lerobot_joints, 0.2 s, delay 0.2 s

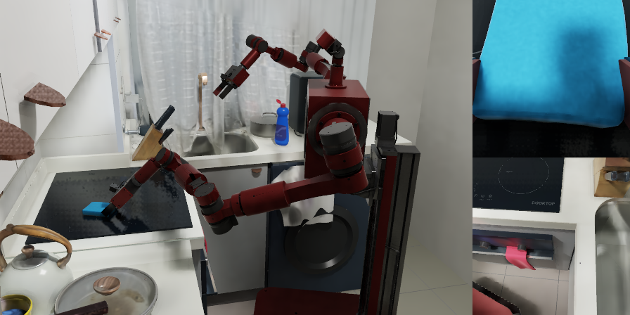R joints 21 17 9 -112 97 70 19, 473 -436 312, 62 35 -70, 44 -90 -6, 92. L joints 19 93 -12 -54 -26 67 -66, 763 157 20, 71 2 -71, 4 -100 0, 65. Camera 117 1487 723, 14 -93 -34, -99 -14 0
{"right_j1.pos": 21.2, "right_j2.pos": 17.3, "right_j3.pos": 8.8, "right_j4.pos": -112.0, "right_j5.pos": 96.9, "right_j6.pos": 70.0, "right_j7.pos": 18.9, "right_grip.pos": 100, "left_j1.pos": 19.3, "left_j2.pos": 92.8, "left_j3.pos": -12.2, "left_j4.pos": -54.4, "left_j5.pos": -26.4, "left_j6.pos": 66.6, "left_j7.pos": -66.5, "left_grip.pos": 71}

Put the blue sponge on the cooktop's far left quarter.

{"right_j1.pos": 21.2, "right_j2.pos": 17.3, "right_j3.pos": 8.8, "right_j4.pos": -112.0, "right_j5.pos": 96.9, "right_j6.pos": 70.0, "right_j7.pos": 18.9, "right_grip.pos": 100, "left_j1.pos": 18.6, "left_j2.pos": 100.3, "left_j3.pos": -10.5, "left_j4.pos": -47.8, "left_j5.pos": -23.6, "left_j6.pos": 73.6, "left_j7.pos": -76.8, "left_grip.pos": 60}
